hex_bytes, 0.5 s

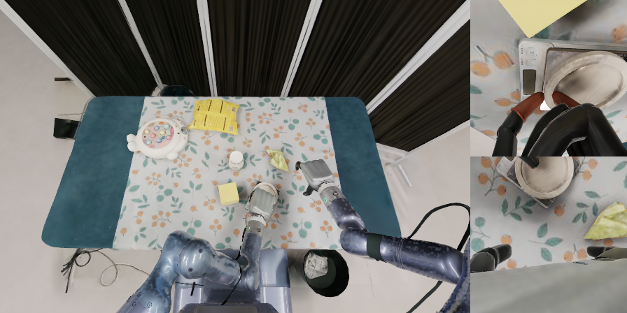R 247 719 207, -26 97 -4, -18 0 98, 84, tips -14 72 140, -22 145 144, -27 74 91, -40 77 73, -56 76 66. L 110 821 133, 36 93 -1, 33 -12 94, 9, tips 21 90 122, 46 101 148, 35 73 86, 44 77 67, 58 79 57. Camera 847, 0 92 39, 100 0 0

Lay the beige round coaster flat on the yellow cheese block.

8B48A683B8008008002488008008008008008008008008008008008008008008008077F46957FA8097D5FFF800800800800800800800800800800800800800800800
